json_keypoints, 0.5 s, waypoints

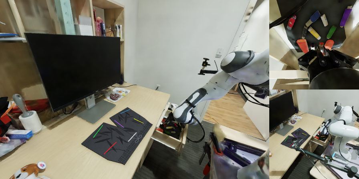R 437 -358 -163, 44 3 -90, -6 100 1, 17. Camera 277 390 526, 49 -75 -45, -82 -57 6
{"arm": {"points": [383.8, -362.4, -55.3, 437.7, -376.9, -163.1, 435.6, -339.7, -162.8]}}

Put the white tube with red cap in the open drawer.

{"arm": {"points": [390.2, -358.0, -73.3, 443.6, -365.3, -181.0, 442.2, -344.9, -181.1]}}
